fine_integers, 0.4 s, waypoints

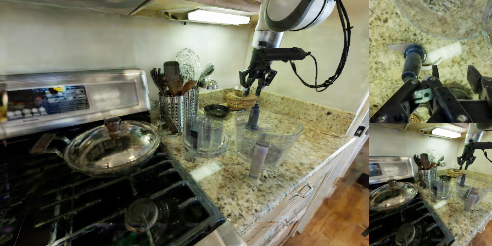R 591 -11 195, 10 -4 -99, 36 93 -1, 44. Camera 199 507 365, 78 -42 -46, -47 -88 0
59099,-1069,19453,5514,29818,-387,4363

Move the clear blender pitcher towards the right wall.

49693,14184,18697,4216,31148,36,4400
